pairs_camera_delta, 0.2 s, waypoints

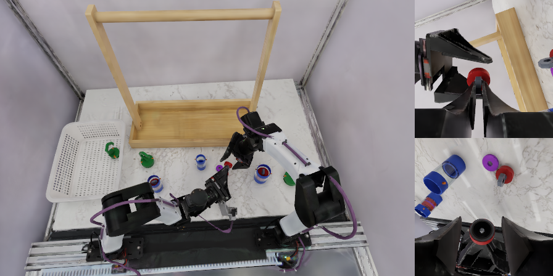R 84 92 924, -42 34 84, 81 55 19, 53. L 70 125 904, 76 -48 44, -29 36 89, 7. Camera 965, -1 -50 -87

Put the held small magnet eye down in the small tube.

R: position x=+0 y=+1 z=+0 rotation rx=-0.1 ry=+0.0 rz=+0.0 grip=-4 | L: rotation rx=+0.0 ry=-0.1 rz=-0.1 grip=-7
